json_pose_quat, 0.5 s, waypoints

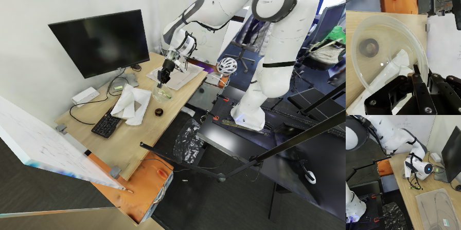R 533 222 235, -1 78 -63, 7 62 78, 13. Camera 119 695 801, 31 -48 -82, -83 -55 0
{"arm": {"position": [0.533, 0.222, 0.235], "rotation": [0.019, -0.030, -0.901, -0.432], "gripper": 0.013}}

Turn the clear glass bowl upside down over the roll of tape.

{"arm": {"position": [0.516, 0.262, 0.205], "rotation": [-0.061, -0.087, -0.701, -0.705], "gripper": 0.000}}
